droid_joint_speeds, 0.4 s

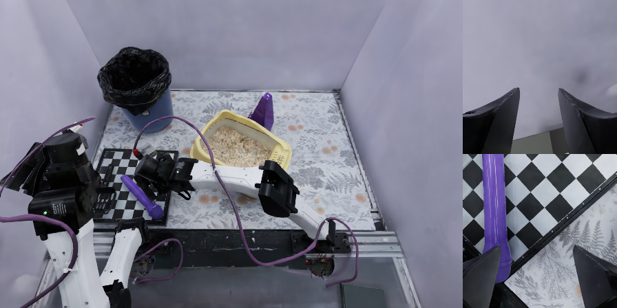R joints 76 132 118 -36 18 26, 181 249 114, 45 52 -73, 71 -70 -6, 84. L joints 9 37 76 -70 -57 54, 44 473 395, 32 91 -28, 7 -31 -95, 45. Camera -193 19 887, 54 -2 -84, -1 -100 2

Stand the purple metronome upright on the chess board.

[-0.19, -0.43, -0.42, 0.07, -0.14, -0.19, 0.01, 0.00, 0.00, 0.00, 0.00, 0.00, 0.00, 0.46]
